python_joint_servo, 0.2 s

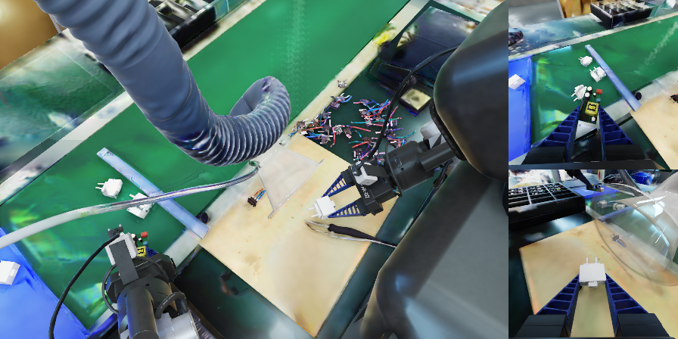R joints 1 -75 50 -127 -1 2 -59, 238 -116 61, 46 73 -51, 85 -53 1, 44. L joints -2 45 -7 -116 40 44 87, 454 249 107, 76 -30 -58, -38 -93 -1, 37. Camera 117 275 844, 34 -39 -86, -75 -66 0
right.servo_j([0.023, -1.301, 0.868, -2.216, -0.021, 0.041, -1.023])
right.gripper.move(0.044)
left.servo_j([-0.035, 0.792, -0.115, -2.029, 0.701, 0.765, 1.517])
left.gripper.move(0.037)

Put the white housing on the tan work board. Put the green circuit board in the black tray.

right.servo_j([0.030, -1.171, 0.891, -2.277, 0.019, 0.207, -1.047])
right.gripper.move(0.000)
left.servo_j([0.050, 0.688, -0.035, -2.183, 0.483, 0.926, 1.365])
left.gripper.move(0.000)
